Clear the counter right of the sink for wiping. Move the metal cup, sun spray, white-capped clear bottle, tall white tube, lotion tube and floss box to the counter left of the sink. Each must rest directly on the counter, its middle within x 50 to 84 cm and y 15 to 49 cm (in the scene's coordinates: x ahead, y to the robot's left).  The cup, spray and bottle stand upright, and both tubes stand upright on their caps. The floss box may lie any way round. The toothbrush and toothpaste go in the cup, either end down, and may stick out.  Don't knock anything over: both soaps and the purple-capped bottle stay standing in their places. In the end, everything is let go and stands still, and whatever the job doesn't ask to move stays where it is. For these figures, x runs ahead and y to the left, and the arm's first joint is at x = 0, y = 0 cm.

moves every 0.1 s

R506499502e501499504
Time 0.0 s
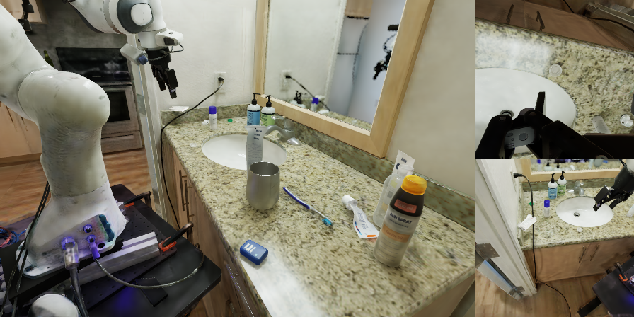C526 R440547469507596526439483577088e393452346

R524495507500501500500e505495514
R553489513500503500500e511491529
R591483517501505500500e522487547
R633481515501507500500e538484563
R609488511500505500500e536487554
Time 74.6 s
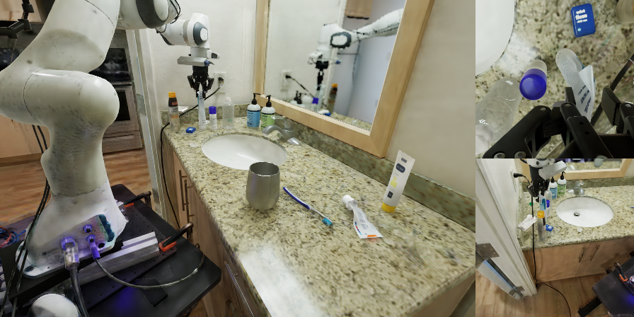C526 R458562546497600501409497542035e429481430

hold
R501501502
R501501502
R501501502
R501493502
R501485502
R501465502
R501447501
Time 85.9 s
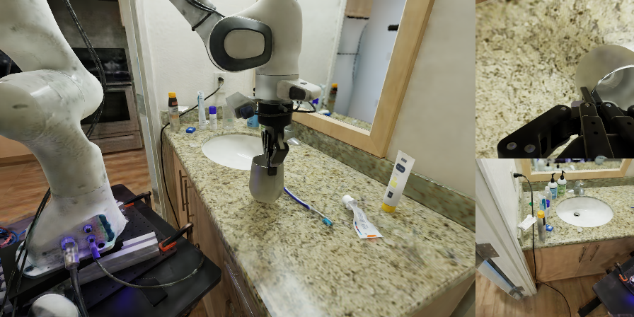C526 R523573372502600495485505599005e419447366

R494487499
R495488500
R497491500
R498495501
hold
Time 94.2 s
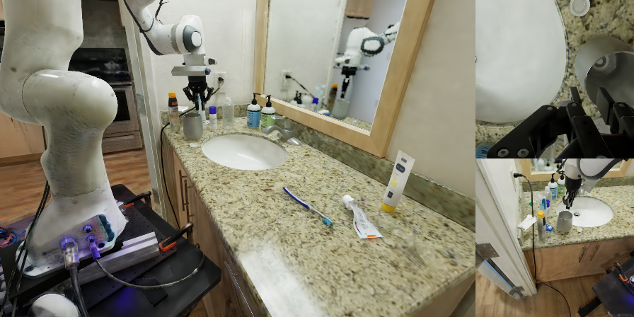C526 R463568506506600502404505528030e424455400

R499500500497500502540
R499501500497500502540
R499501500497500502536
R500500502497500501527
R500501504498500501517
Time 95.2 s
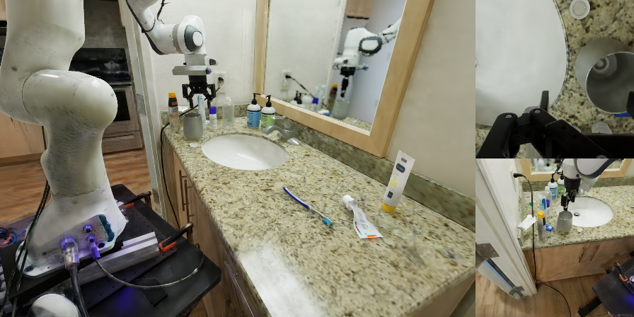C526 R463568506505600499404505528081e425456402

R498499500
R498499500
R498499499
R498499499
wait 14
R507500498500502500500e502500499
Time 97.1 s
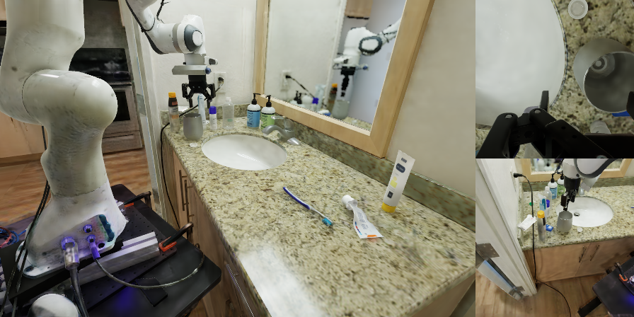C526 R463568506504600499404504528081e425456401

R525499496501505500500e506501499
R552497491502511499500e514502498
R583495483504517499500e522503497
R613493473506524498500e530505496
R637492461507529497500e537507493
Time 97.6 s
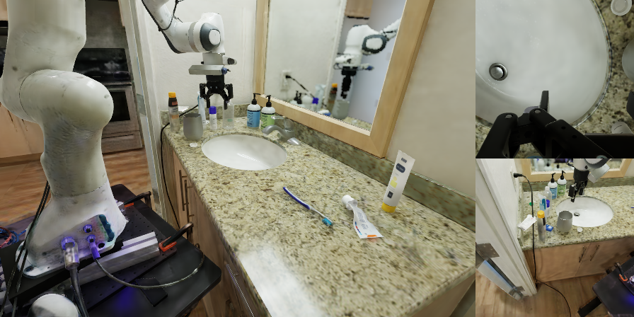C526 R487566497505600500411504545081e431456399

R603495473506522497500e529507497
R613496461506524497500e533509496
R624497446507528496500e538511493
R598500460506522496500e532511497
R616499436506527495500e537512491
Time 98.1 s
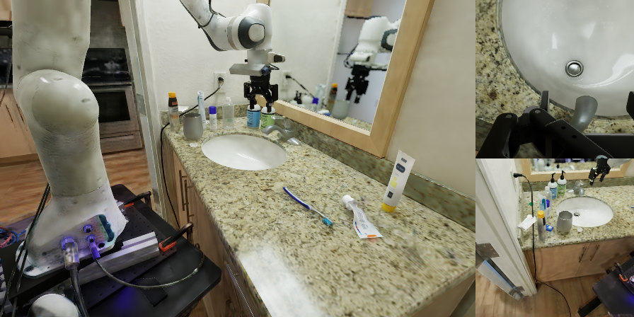C526 R530562472509600504429503571081e442457392

R625498413506531494500e541514485
R597499434505525495500e533512489
R605498410505528494500e536513482
R604497392505530494500e536514477
R579499420505524494500e529512483
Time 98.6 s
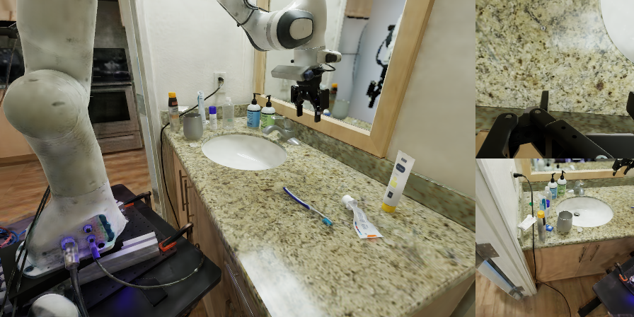C526 R562559439514599504454503589081e451459384

R580499401504526494500e530513478
R574498392504526493500e528513475
R571497380503528493500e528514471
R553500413502521494500e523512479
R544501422502519494500e520512481
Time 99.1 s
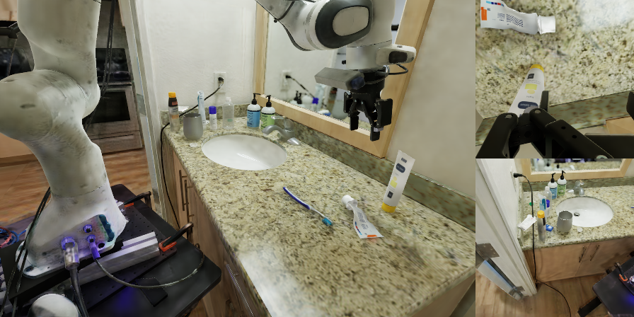C526 R586556389521598502486501599081e458461372

R536502441502515495500e517511486
R530502457502512495500e515510490
R524503475501509496500e513509494
R519504492500505497500
R516505503500503497500
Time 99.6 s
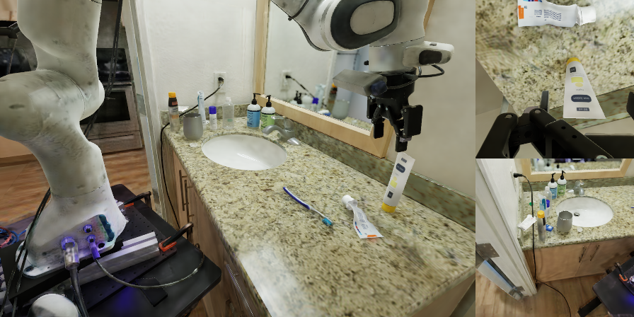C526 R591555374524597501497500600081e460462368

R515505507500503497500
R515505505500503497500
R515505504500503497500
R513505502
R509504501
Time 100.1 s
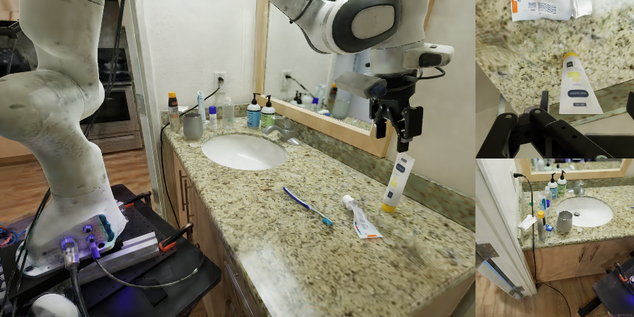C526 R593556375526597501499499600081e461463368

R505502500
R502500499
R500498499
R499498498
R498499498
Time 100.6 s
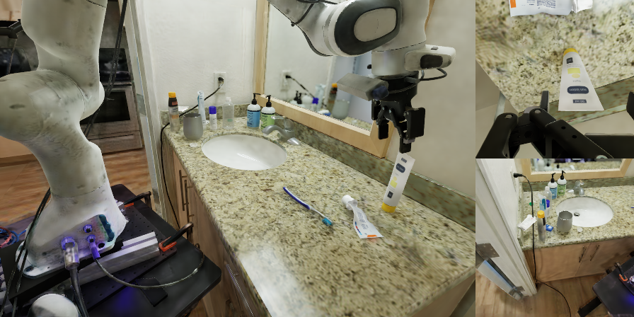C526 R595557376526596501499500600081e462464368

R497500498
R497500499
R497500499
R497500499
R497500499
R497500499
R497500499
R497500500
R497500500
R497500500
R498499500
R498499500
R498498500
R499499500
hold
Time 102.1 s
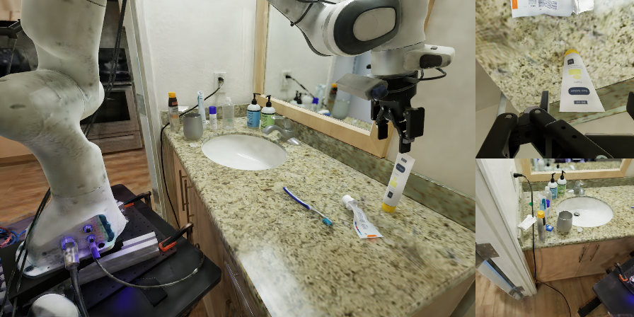C526 R594557375526597500499500600081e462464368

hold
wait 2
R515500501500500500506
R530500502500500500506
R535500503
R536503503
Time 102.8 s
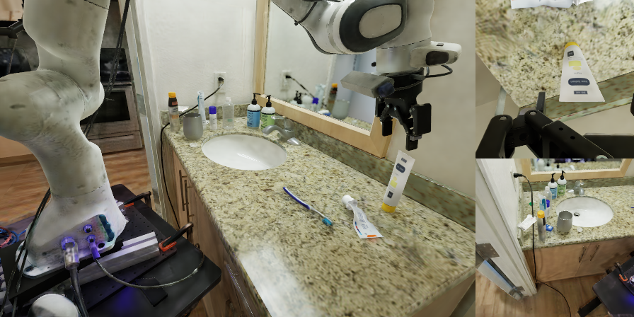C526 R598555376527596500499500600087e464466368

R532506503
R526506502
R520505501
R515508501
R511512501
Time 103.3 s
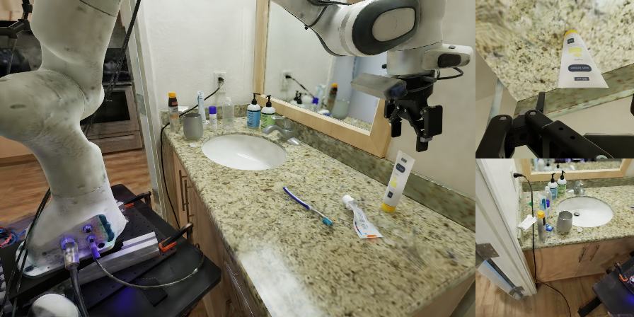C526 R604557376527596500499500600087e469470369

R509519500
R509524500
R509527500
R510528501
R511524501
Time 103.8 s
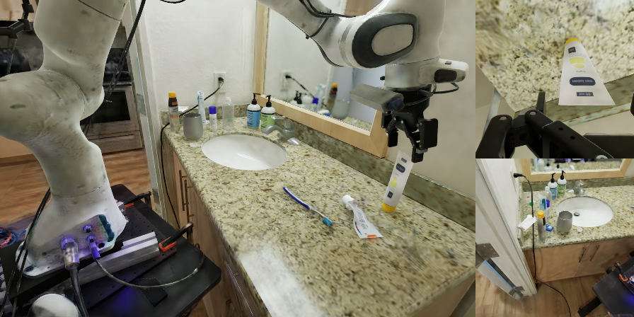C526 R603564376525597500499500600087e471472369

R510519501
R509513500
R509508500
R508506500500500499460
R508505500500500499460
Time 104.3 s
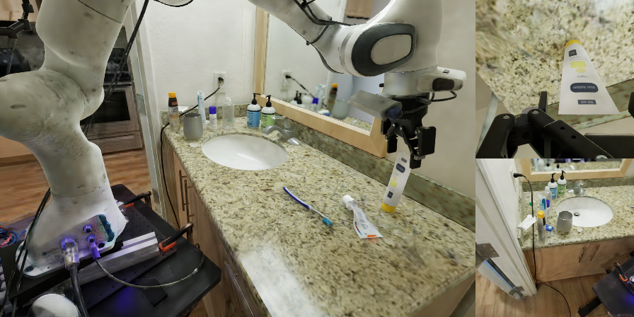C526 R604567376525597500499500600078e472474369

R508505500500500499460
R508505500500500499460
R508504500500500499460
R508504500500500499460
R506504500500500499460
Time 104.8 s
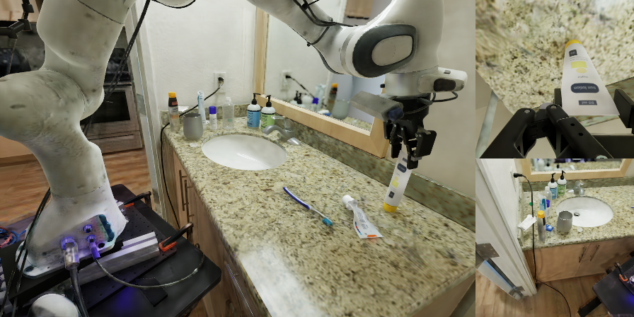C526 R605567376525597500499500600058e473474369

R504504500500500499460
R502504500
R500504500
R499504500
R498504500
R498497500
R497490500
R491473499
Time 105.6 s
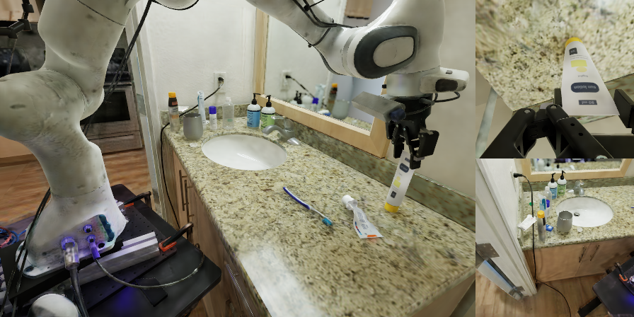C526 R606567376527596500499500600058e473475369

R485456499
R471446498
R456441497
R442450496500500503490
R436463496500500504490
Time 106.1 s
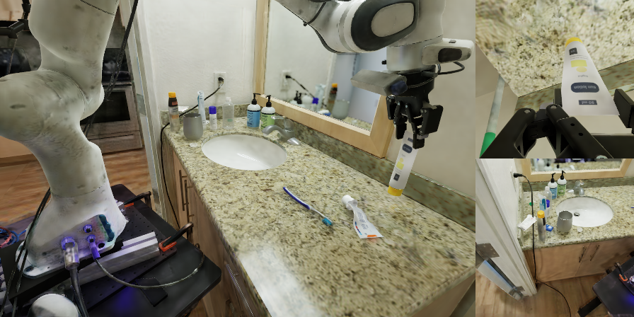C526 R602553376529596500499500600058e466468369

R436475496500500504490
R447484497500500504490
R452488497
R457490498
R461491498
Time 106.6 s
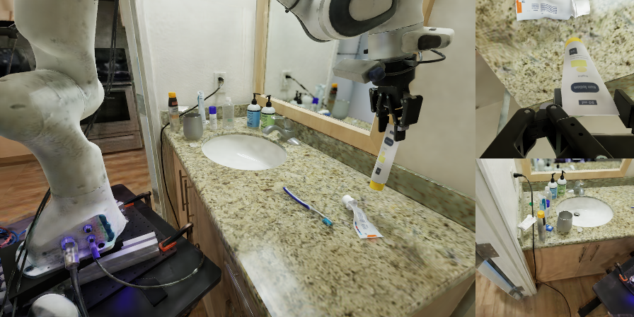C526 R590549375526597500499500600058e457460368

R464490498
R468490498
R472490499
R474490499
R475490499
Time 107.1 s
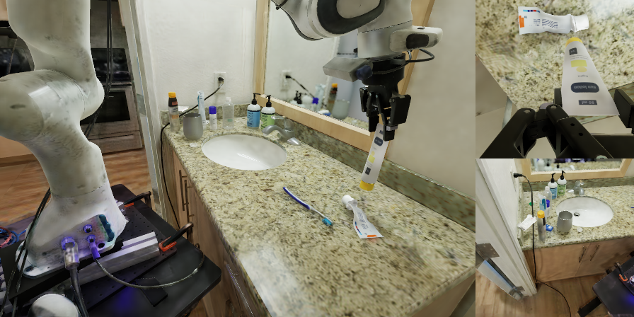C526 R584549375525597500499500600058e452457368

R475490499
R478490499
R481490500
R484490500
R485491500
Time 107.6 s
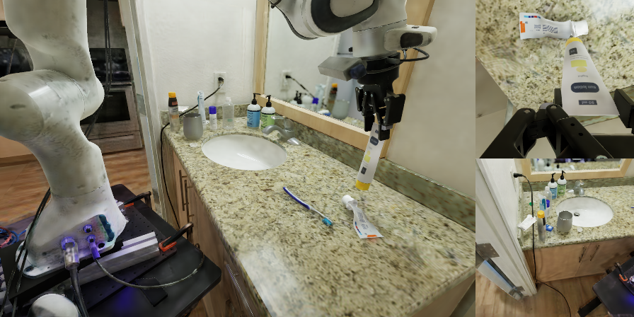C526 R582549375525597500499500600058e450456368

R486491500
R486491500
R488491500
R491493500
R494496501
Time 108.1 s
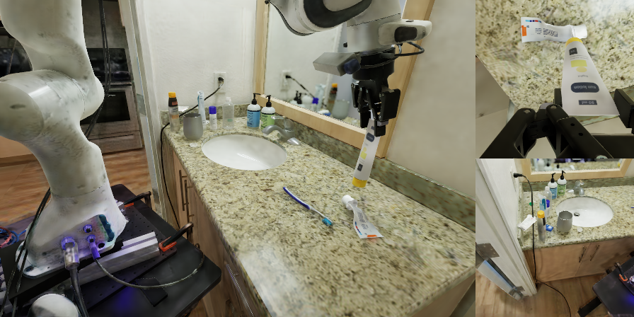C526 R579547374526597500499500600058e446455368

R498500501
R501502501
R503503501
R504502501
R504501501
R504501501
R504501501
R504501501
R504501501
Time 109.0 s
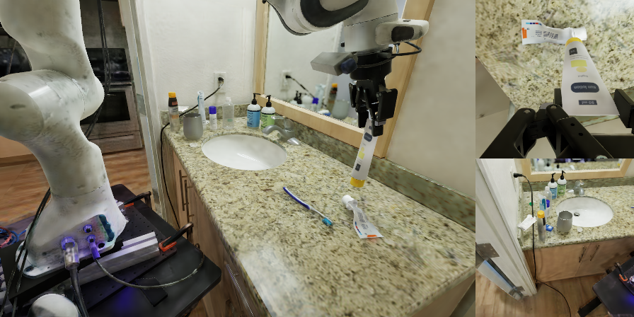C526 R578547374526597500499500600058e445454367

R503500501
R503500501
R502499501
hold
hold
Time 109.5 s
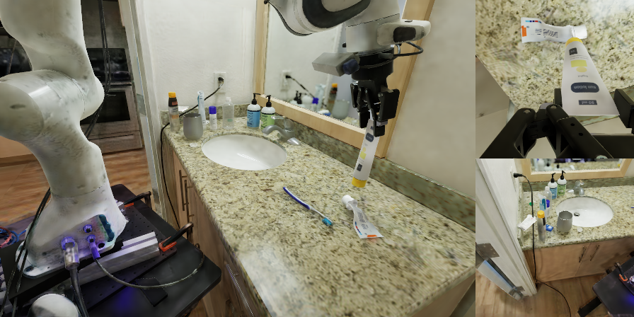C526 R579547374526597500499500600058e446454368

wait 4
R499500507500498500490e499500501
R497499527500494500490e499500505
R493498557500488500490e498500511
R487497592500481500490e497500518
R476496624500473500490e495500525
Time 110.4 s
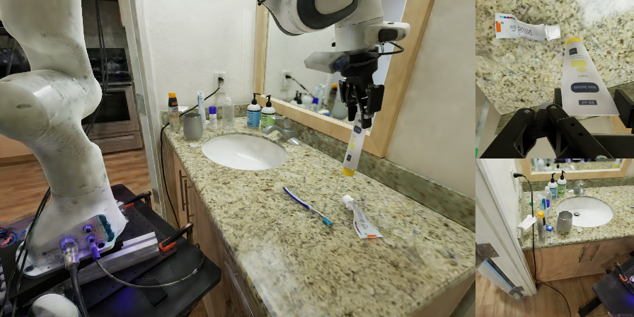C526 R577546393526597504488499599058e446454371

R462494649499467500490e492500530
R469496608499474500490e494500522
R456495615499472500490e491500524
R439495624498467500490e488500526
R451496594498474500490e491500520
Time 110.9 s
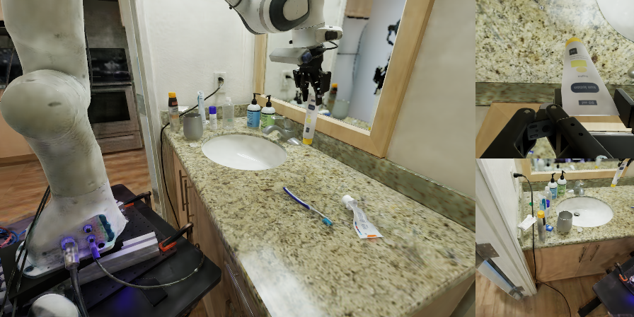C526 R561544444524596513454499589058e442454381

R429495612498469500490e486500524
R409495620498465500490e482500526
R427496589498472501490e486500519
R407495597498469500490e482500521
R393495596498466500490e479500521
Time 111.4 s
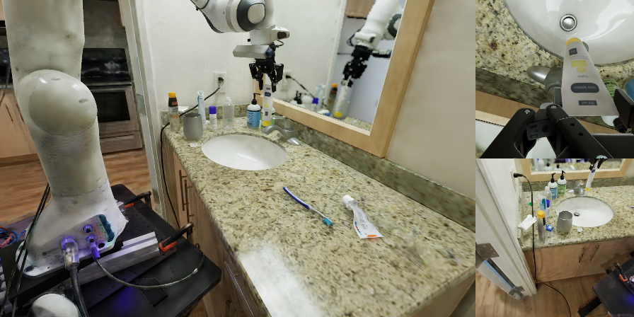C526 R529542488518596522425499566058e436454389

R418496569498473500490e484501516
R402496571498471500490e481501516
R395496564497470499490e479500515
R385495562498469499490e477500515
R386495554498471499490e477500513
